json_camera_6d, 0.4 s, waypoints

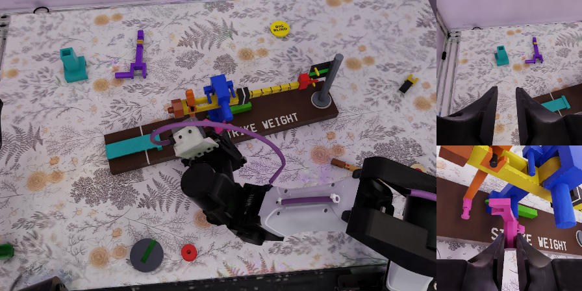R 3 -20 799, -13 -79 60, 82 -43 -38, 14. L -324 -58 555, 2 -82 57, 100 2 -2, 20. Camera 813, -1 -42 -91
{"right": {"position": [0.003, -0.020, 0.799], "rotation": [-0.561, -0.440, -0.701, 0.817, -0.429, -0.385], "gripper": 0.014}, "left": {"position": [-0.324, -0.058, 0.555], "rotation": [-0.006, -0.568, -0.823, 1.000, 0.015, -0.017], "gripper": 0.020}}

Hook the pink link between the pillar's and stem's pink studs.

{"right": {"position": [0.002, -0.022, 0.800], "rotation": [-0.563, -0.440, -0.700, 0.814, -0.440, -0.379], "gripper": 0.000}, "left": {"position": [-0.324, -0.058, 0.555], "rotation": [-0.006, -0.568, -0.823, 1.000, 0.014, -0.017], "gripper": 0.021}}
